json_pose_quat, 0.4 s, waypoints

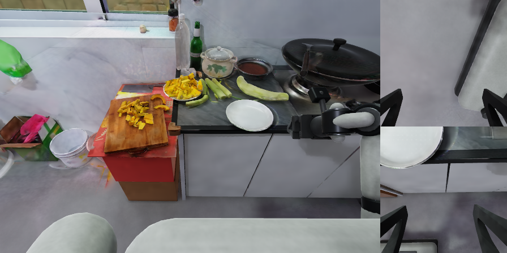R 477 -292 147, 63 0 -77, -1 -100 0, 72. L 62 380 -293, 0 0 -100, 25 -97 0, 89. Base. Camera 64 61 580, 70 0 -71, 0 -100 0
{"right": {"position": [0.477, -0.292, 0.147], "rotation": [0.001, 0.942, -0.003, 0.337], "gripper": 0.072}, "left": {"position": [0.062, 0.380, -0.293], "rotation": [0.001, -0.992, -0.128, -0.001], "gripper": 0.089}, "base": [0.000, 0.000, 0.000]}

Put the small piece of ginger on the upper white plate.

{"left": {"rotation": [0.002, -0.992, -0.128, -0.001]}, "base": [0.018, 0.010, 0.000]}
